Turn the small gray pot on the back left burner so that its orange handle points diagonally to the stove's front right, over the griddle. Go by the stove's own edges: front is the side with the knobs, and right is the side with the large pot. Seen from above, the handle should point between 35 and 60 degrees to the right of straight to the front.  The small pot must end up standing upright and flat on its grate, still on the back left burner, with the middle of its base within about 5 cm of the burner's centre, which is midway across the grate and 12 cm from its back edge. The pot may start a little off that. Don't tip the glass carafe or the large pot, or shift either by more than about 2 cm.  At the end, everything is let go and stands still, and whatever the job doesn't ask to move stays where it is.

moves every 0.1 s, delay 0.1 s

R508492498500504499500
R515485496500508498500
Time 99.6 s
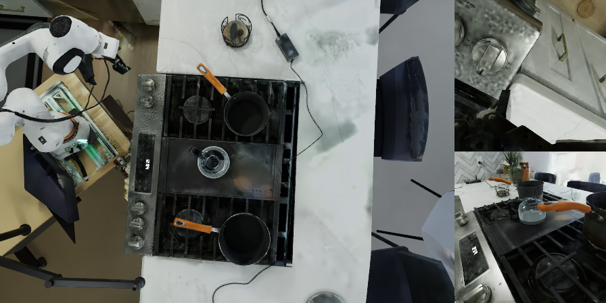C587 R405834353526597501454511588084e300740277

R532471492501515495500
R546460489500521493500
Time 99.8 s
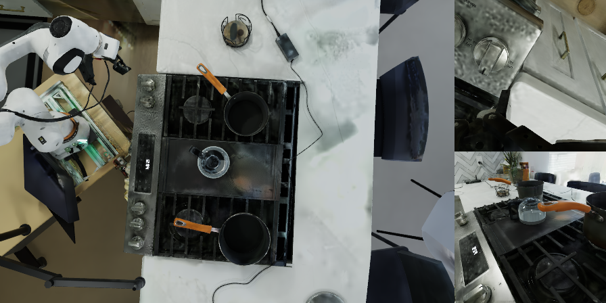C587 R407833353527596502458510590084e300740277

R561453485500526492500
R570452483499529492500
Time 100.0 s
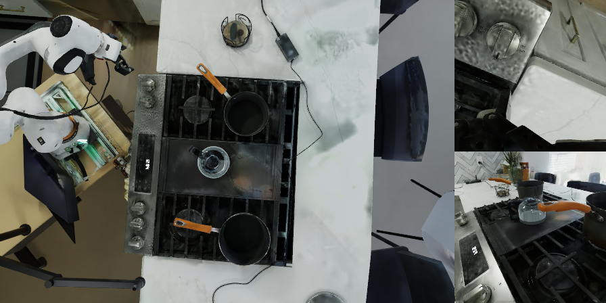C587 R413827351531595501468510594084e299740280

R578456483499531493500
R583461483499532494500
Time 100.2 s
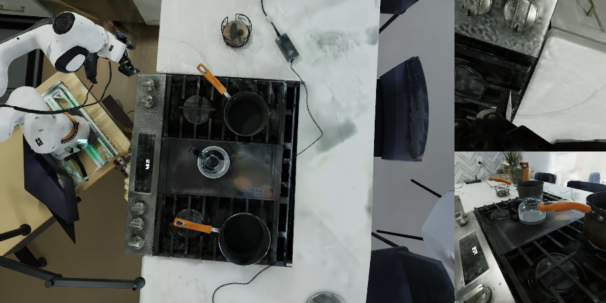C587 R423820347536593497482510598084e301739284

R587467484499532494500
R590472484499533494500
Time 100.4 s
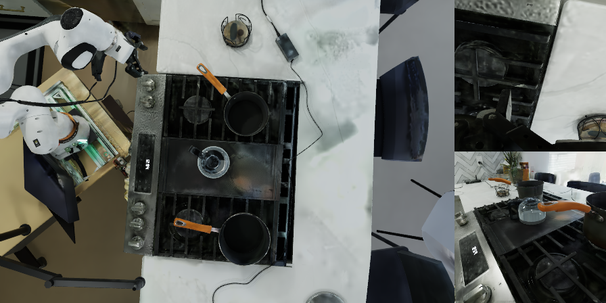C587 R434814344540591492498510599084e306737289

R592477484500533494500
R593481483500534493500
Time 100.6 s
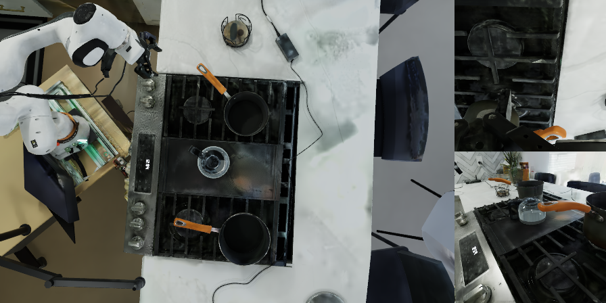C587 R447810341542590485515509598084e314735294

R593488482501535493500
R592493482501535492500
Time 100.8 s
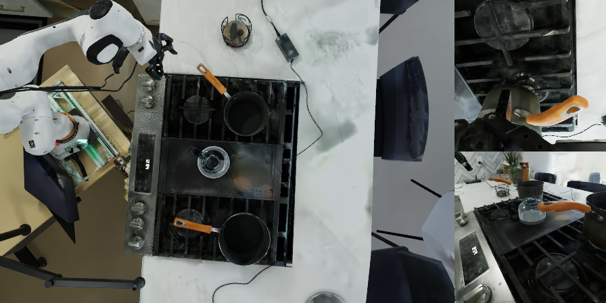C587 R459807337543588479531508595084e325734298

R583498484502533493500
R573502486502530493500
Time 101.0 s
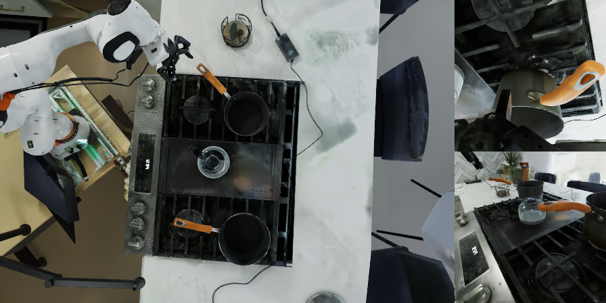C587 R471807334542586472547505588084e336735300

R557503490501524495500
R543502493501519496500
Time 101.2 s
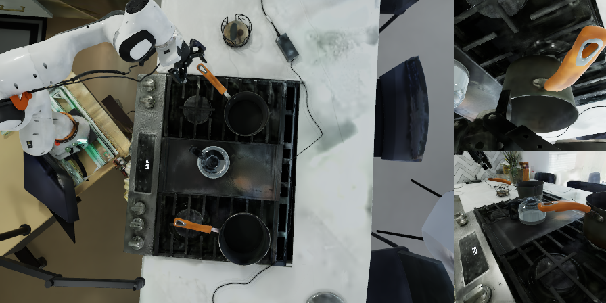C587 R481808331541585467559502581084e346736301

R528499497500513497500
R516495499500508498500
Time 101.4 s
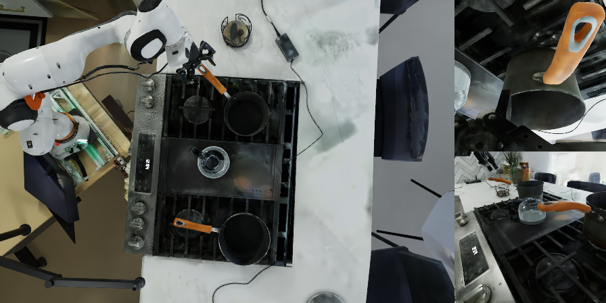C587 R487810330540585465566500575084e353738302

R509493500499505499500
R504493500499503500500
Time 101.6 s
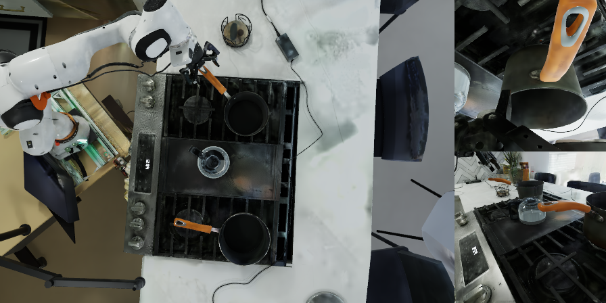C587 R489810330540584464568499573084e355739302

R503493500
R503495499
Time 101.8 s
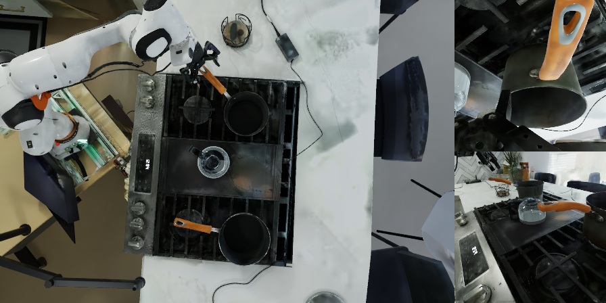C587 R489809330539584464569499573084e356739302

R503496500
R503499500
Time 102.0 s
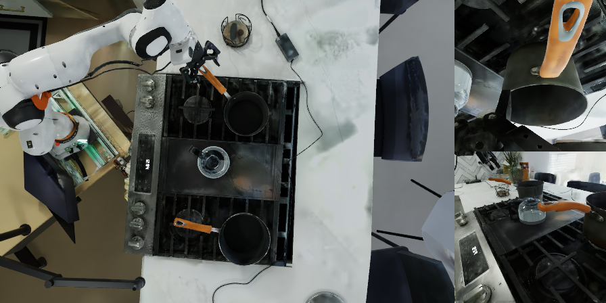C587 R489808330539584463570500572084e356739302

R502500500
hold
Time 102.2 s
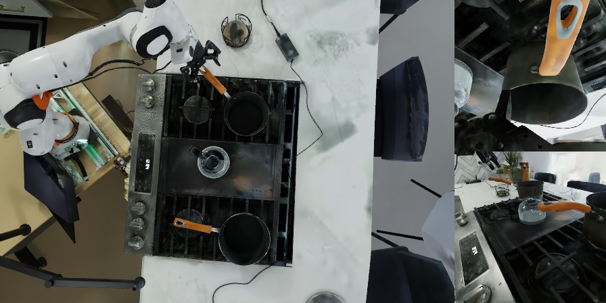C587 R490808330539584462570500571084e357739302

hold
hold
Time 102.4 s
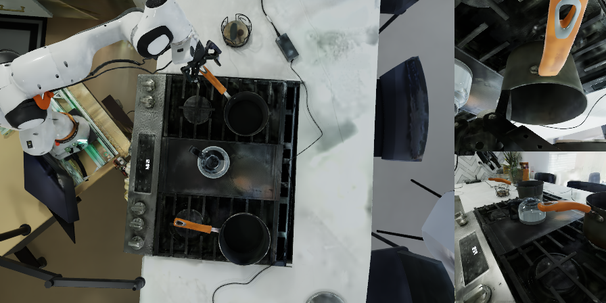C587 R490808330539584462570500571084e357739302

hold
hold
R504510495500500500485
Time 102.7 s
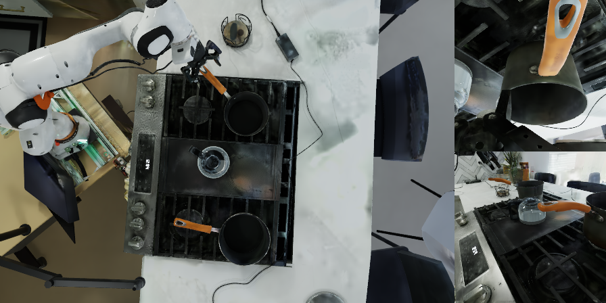C587 R490808330539584462570500571084e357740302

R510521490500500500485
R516533486500500500488
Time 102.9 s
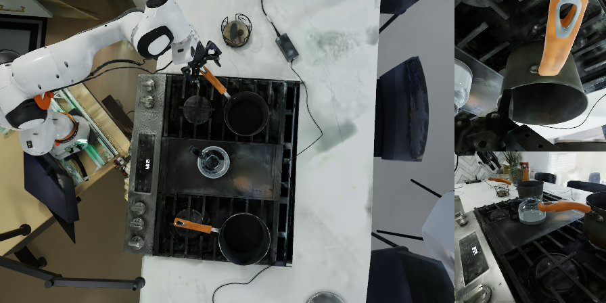C587 R490809330538584462570500571077e358740302

R520543484
R522546484
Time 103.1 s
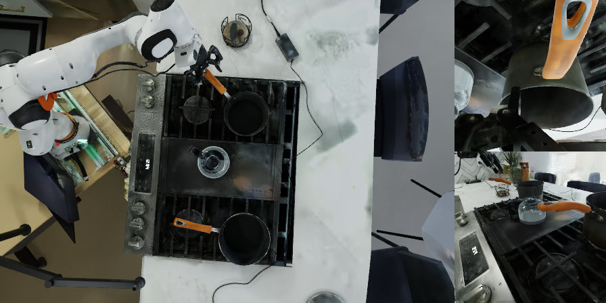C587 R492813327537584461571502571069e360741302

R521546484501500498500
R518540486
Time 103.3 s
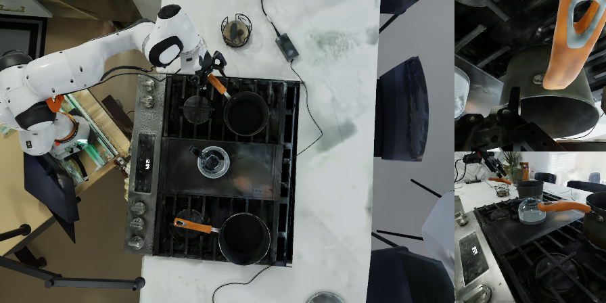C587 R496820325537584461571502570069e364742302

R516535488
R511526492501498498491
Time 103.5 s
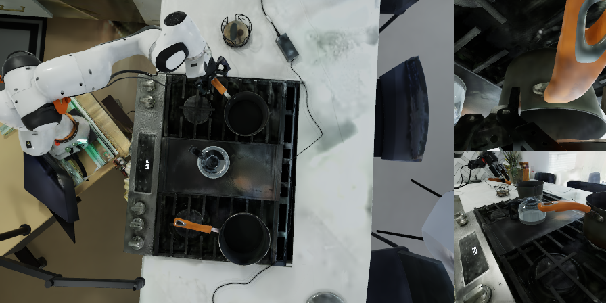C587 R499826322537584460572502570069e367744301

R508518495501498498490
R504510498501498498479
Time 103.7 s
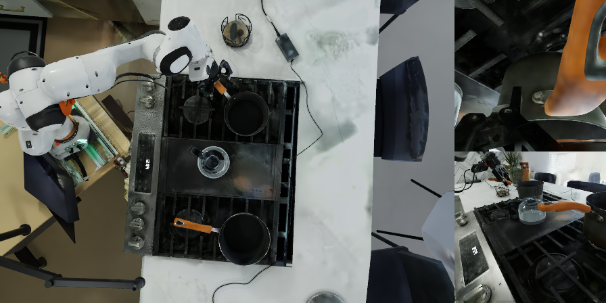C587 R501830321537584460572502570063e369745301

R501505499501499498486
R500502500501499498460
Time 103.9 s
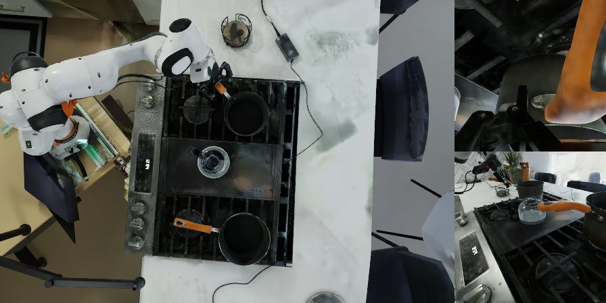C587 R501831320537584460571502570054e370745301

R500502500501499498460
R500502501501498498460
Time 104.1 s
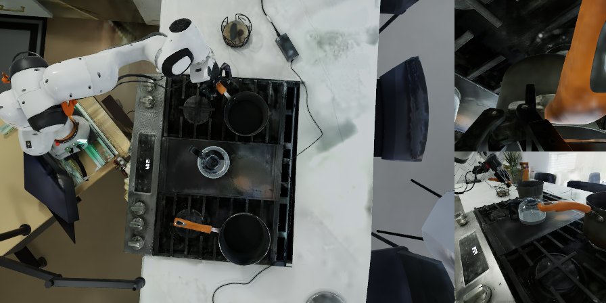C587 R501831320537584460572502570043e370745301

R500502501501498498460
R499502500501499499468
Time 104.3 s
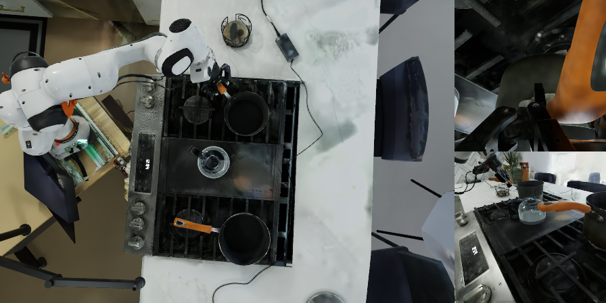C587 R502831320538584460571501570029e370745301

R497502500501499499473
R497494500497499497473
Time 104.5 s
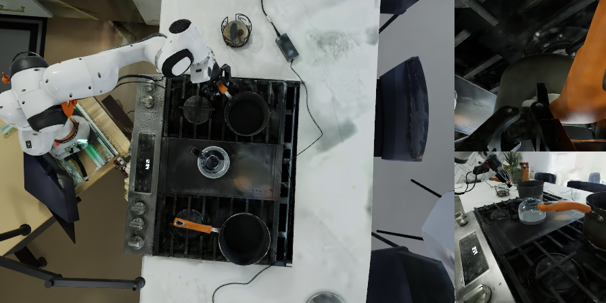C587 R502831320538584461571501570027e370745301

R498487499494499494473
R498476499493500493490
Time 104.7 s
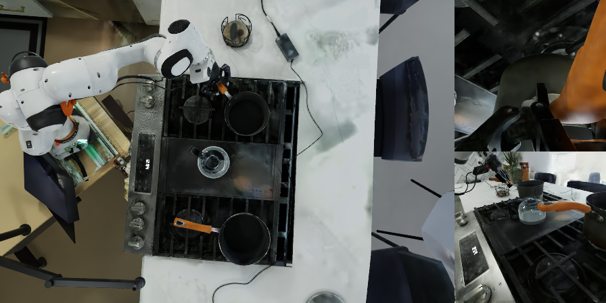C587 R502831320540583460571500571027e369745301

R499465499494500493490
R499466498496500495490
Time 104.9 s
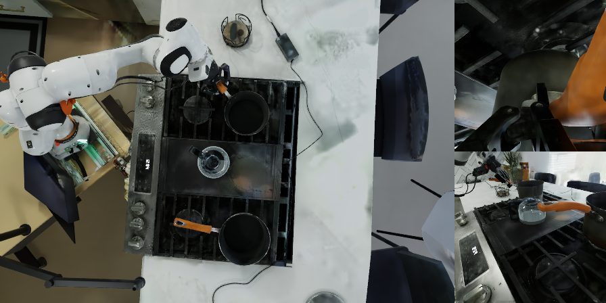C587 R502831321542581458570500571027e369745302

R498470497497501497490
R498476495497501498490
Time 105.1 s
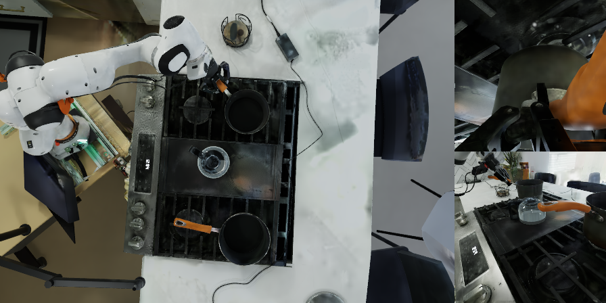C587 R502828321544580458570500571027e368744302

R498480494497501498490
R498482494497501499490
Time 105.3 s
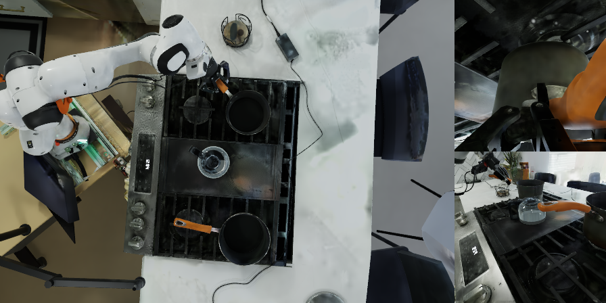C587 R502826322544579458570499572026e367744302

R498486494497501499474
R497491496498501500474
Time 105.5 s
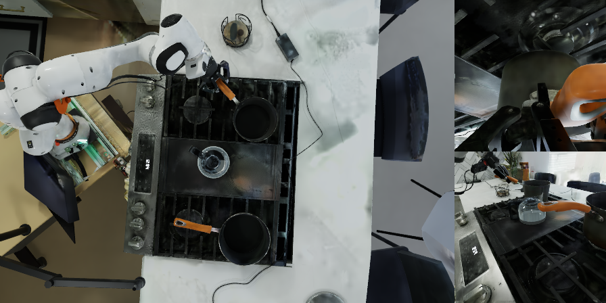C587 R502824321545578457570499572026e366743302

R497495498499501501474
R498498500
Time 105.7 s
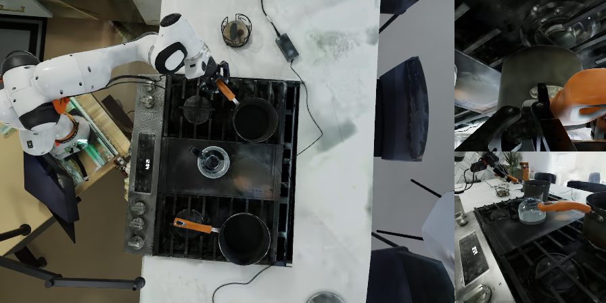C587 R502823320546577456570499571026e366743302

hold
hold
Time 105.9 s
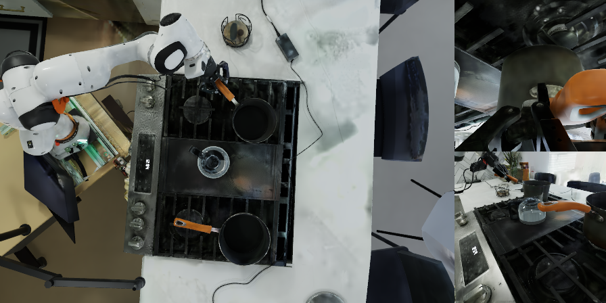C587 R502823320545577455570500571026e365743302

hold
hold
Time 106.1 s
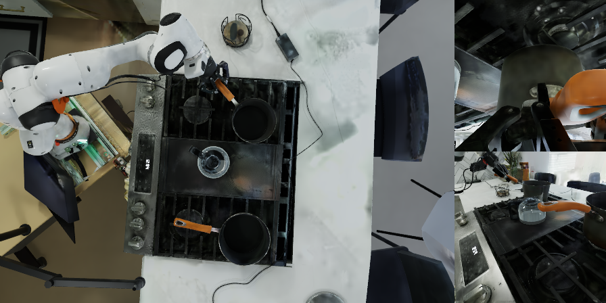C587 R501823320545577455570500571026e365743302

hold
R498505504
R496510506502500502490
R494514508503500503490
R492518510503500503490
R493518509503500503529
R493517508503500503528
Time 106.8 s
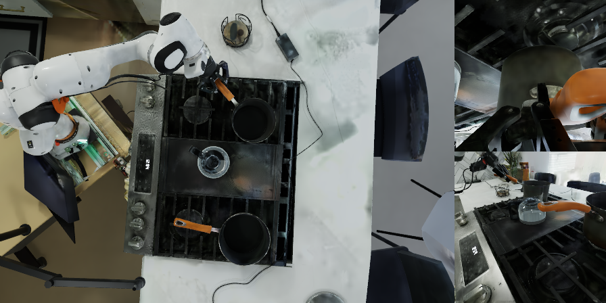C587 R501823320545578456571500571026e365743302

R494516507502500503528
R496515506502500502521
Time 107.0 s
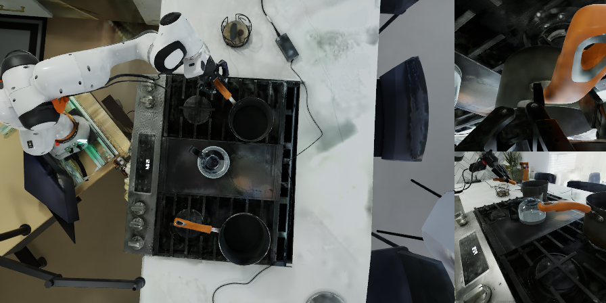C587 R500824321544578456571500571038e365743302

R497514505502500502513
R497514504502500502505
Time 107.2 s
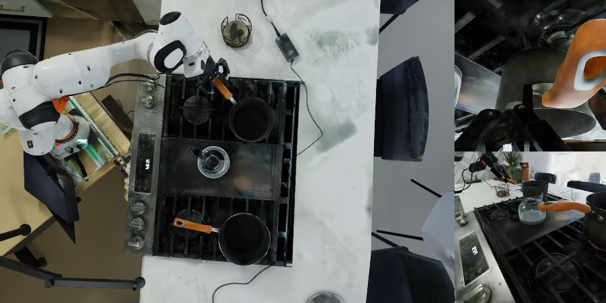C587 R500824321544579456571500571052e365743302

R498512503
R500509502
